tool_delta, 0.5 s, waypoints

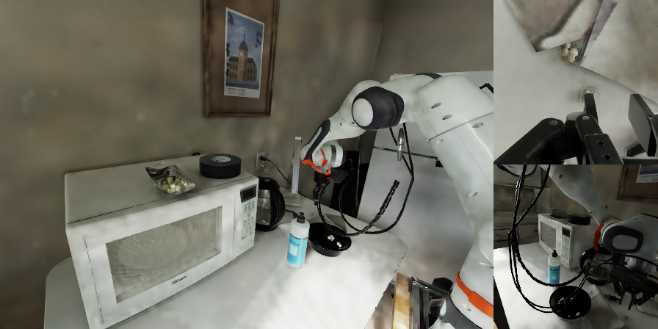R 391 481 943, 2 100 0, -61 1 -80, 32. Camera 573, 2 30 95, 100 -5 0

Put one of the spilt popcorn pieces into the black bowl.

R473487544499499511499
